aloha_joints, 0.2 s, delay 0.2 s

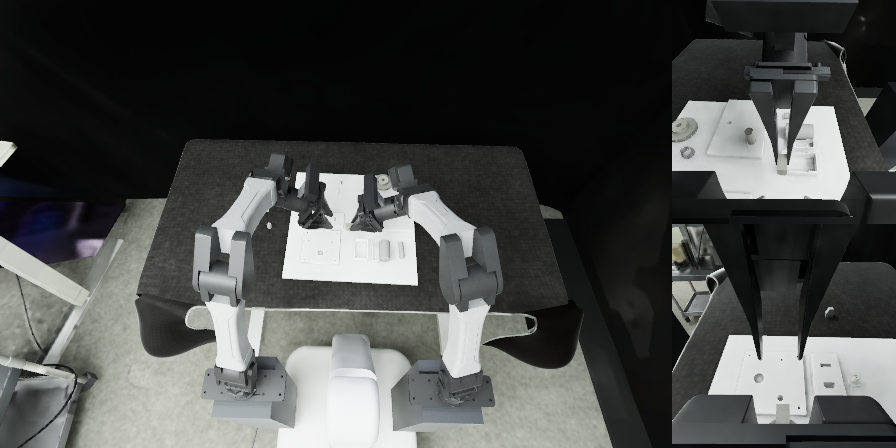R joints 15 117 87 -34 -58 -60, 400 -14 96, 0 88 -47, 100 0 -1, 10. L joints -9 115 94 -52 60 70, 398 56 131, 0 -88 -47, -100 -1 2, 37. Camera -122 18 969, 52 2 -85, 3 -100 -1
[-0.162, 2.013, 1.633, -0.902, 1.051, 1.222, 0.49, 0.257, 2.044, 1.518, -0.600, -1.019, -1.052, 0.13]

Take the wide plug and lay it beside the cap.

[-0.163, 2.027, 1.650, -0.907, 1.060, 1.234, 0.49, 0.257, 2.044, 1.518, -0.600, -1.019, -1.052, 0.00]
